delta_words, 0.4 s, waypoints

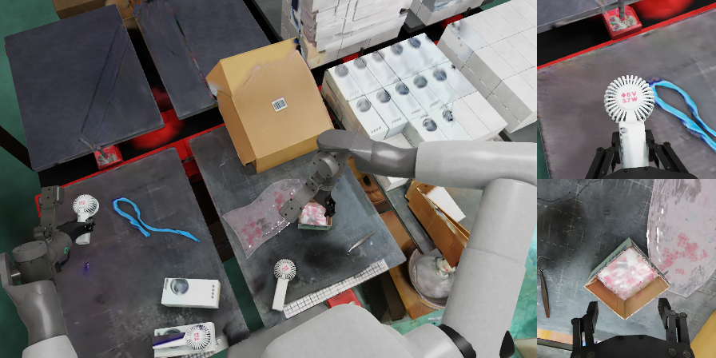R 133 933 372, -3 100 -3, -71 0 71, 71. L -510 947 328, -8 77 64, 99 0 13, 28. Camera 1043, 0 90 43, 100 0 0

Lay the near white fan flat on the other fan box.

R right 0 open 1 L right 86 up 50 away 38 tipaway 7 cw 24 tipleft 6 close 13
